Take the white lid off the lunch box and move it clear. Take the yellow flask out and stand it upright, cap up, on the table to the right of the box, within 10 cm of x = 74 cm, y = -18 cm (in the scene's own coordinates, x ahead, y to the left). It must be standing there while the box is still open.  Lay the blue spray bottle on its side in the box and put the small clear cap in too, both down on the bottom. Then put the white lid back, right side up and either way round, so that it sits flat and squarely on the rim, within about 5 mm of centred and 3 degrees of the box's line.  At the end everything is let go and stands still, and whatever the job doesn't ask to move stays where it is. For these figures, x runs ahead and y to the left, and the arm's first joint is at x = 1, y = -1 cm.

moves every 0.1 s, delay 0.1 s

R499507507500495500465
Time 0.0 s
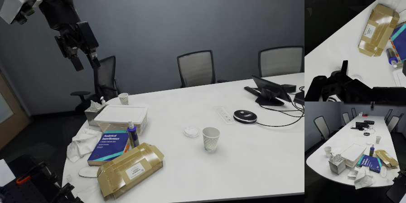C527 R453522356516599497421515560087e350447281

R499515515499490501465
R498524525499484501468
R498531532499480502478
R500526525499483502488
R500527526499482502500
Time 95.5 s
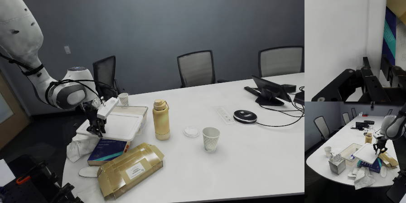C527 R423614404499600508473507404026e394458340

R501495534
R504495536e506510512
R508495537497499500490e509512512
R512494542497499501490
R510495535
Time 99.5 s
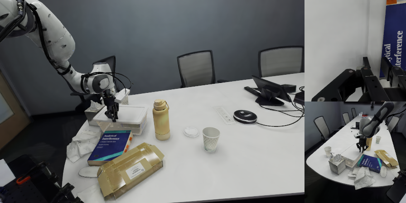C527 R429621445499600502475502403026e400479361

R496505505
R496506506502500498490
R496508506502501497490
R498507508502501497490
R500507508
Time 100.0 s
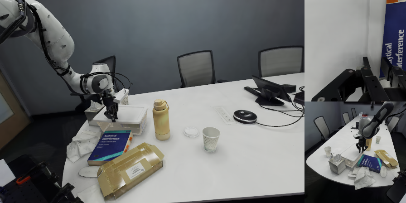C527 R428622446501600502475502403026e399479362

R501506508501501499490
R502506509
R502506507499500500490
R502505505497500501490
R501505502497500501490
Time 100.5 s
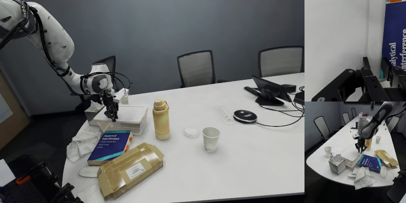C527 R429623448502600501474502403026e398480364

R501505501
R500505500
R500505500
R500505500
R500505500
R500505500
R500505500
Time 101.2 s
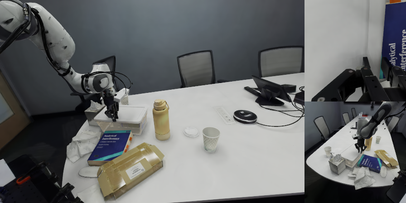C527 R429623448502600499474500403026e398481364

R500504500
R500504500
R500504500
R500504500500500500522
R500503500500500500522
R500503500500500500522
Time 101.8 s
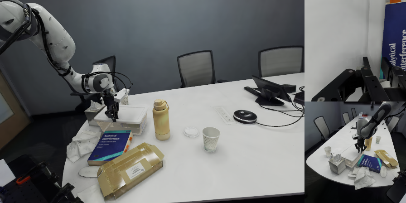C527 R429623448502600499474500403030e398481365

R500502501500500500514
R499500501500500500505
R499499501
hold
hold
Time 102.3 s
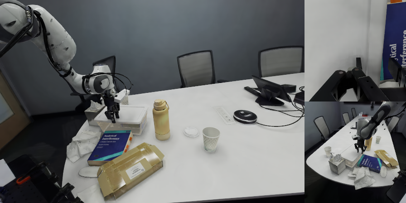C527 R429624448502600499474499403048e399482365

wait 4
R501489499
R501479499
R500461496
R499445492
R498435479
R494432466
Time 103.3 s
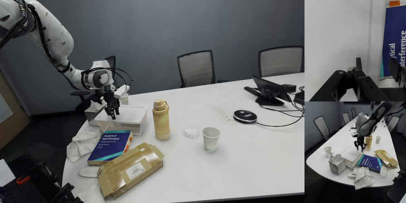C527 R431616449504600499474500403048e397478362

R491439450
R490446439500499503500
R489456437500498503500
R489464440501498503500
R488472450501498503500
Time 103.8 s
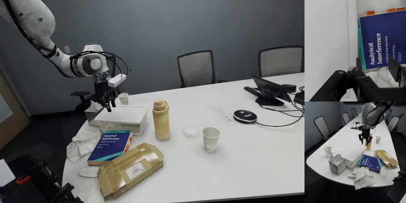C527 R431597437505600498472499404048e392463350

R488478460501498503500
R489485473502498503500
R490490483502497503500
R492494489502497503500
R493496493502497502500
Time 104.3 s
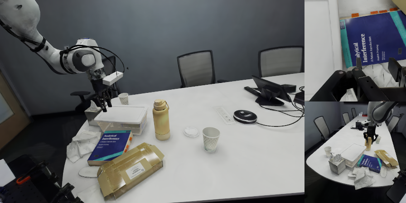C527 R430591427504600497472499404048e389456341

R494497494502498502500
R494497494502498502500
R495496495502498502500
R498496497
R499497499
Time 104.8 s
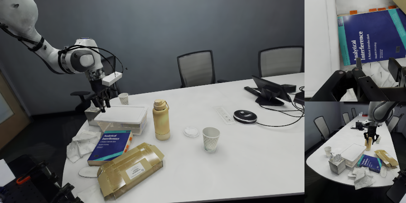C527 R428591425502600498474499403048e388455340

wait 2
R500502501
R500502501
R501502501
R501502501
R501501501
R501501501
R501501501
R501501501
R501501501
R501501501
R501501501
R501501501
R501501501
R501501501
hold
R501500502
hold
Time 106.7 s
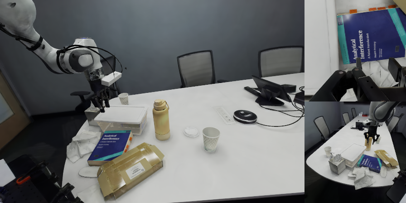C527 R428590425502600499475500403048e388454339

hold
hold
hold
hold
hold
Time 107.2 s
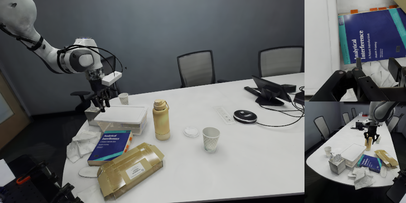C527 R428590425502600499475500403048e388454339

hold
hold
hold
hold
hold
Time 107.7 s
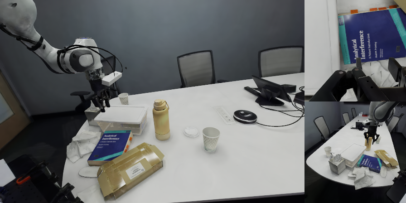C527 R428590425502600499475500403048e388454339

hold
hold
hold
hold
hold
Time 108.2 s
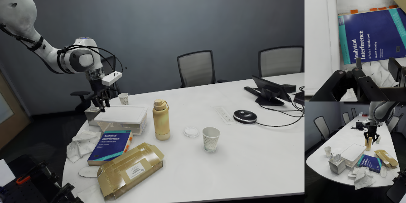C527 R428590425502600499475500403048e388454339

done
